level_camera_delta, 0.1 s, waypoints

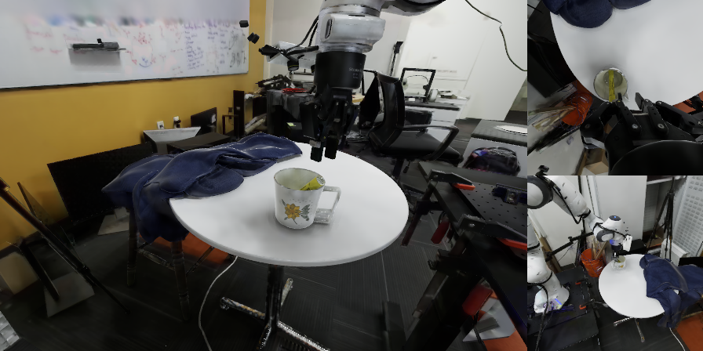R 117 148 393, -4 99 -9, 79 9 60, 36. Camera 282, 2 45 89, 100 -4 0

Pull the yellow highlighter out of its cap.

R466493495485491480499
